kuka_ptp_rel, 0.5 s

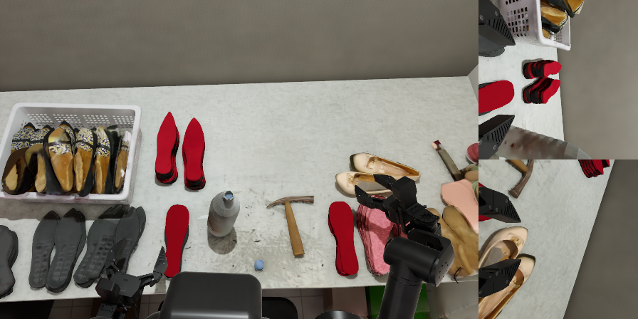R joints 9 -27 -33 -122 11 50 72, 457 -426 154, 68 35 -65, 52 -85 9, 64. L joints 71 15 10 -142 12 -9 -4, 267 228 146, 95 -18 -28, -18 -98 0, 108. Camera 67 -48 1188, 41 1 -91, 3 -100 0

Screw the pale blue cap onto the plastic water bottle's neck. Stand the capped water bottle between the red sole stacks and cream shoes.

R: PTP_REL {A1 6.86, A2 -3.12, A3 2.43, A4 -5.24, A5 1.25, A6 -6.18, A7 3.05}
R: GRIP(57.8)
L: PTP_REL {A1 -1.19, A2 6.62, A3 -1.15, A4 0.07, A5 1.23, A6 -0.05, A7 1.17}
